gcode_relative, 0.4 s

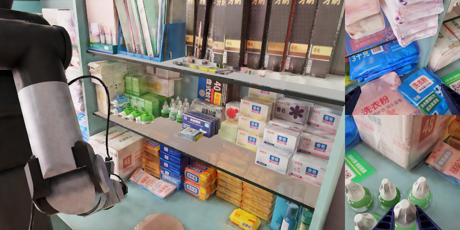R 262 -62 81, 59 65 -49, 74 -67 0, 26. L 242 414 381, 75 -31 -59, -38 -92 0, 103. Camera -227 -765 749, 71 59 -39, 64 -77 1

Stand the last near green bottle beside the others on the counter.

T1 G91 G1 X0.3 Y0.1 Z-24.3 A0.0 B0.0 C0.0 S17.5
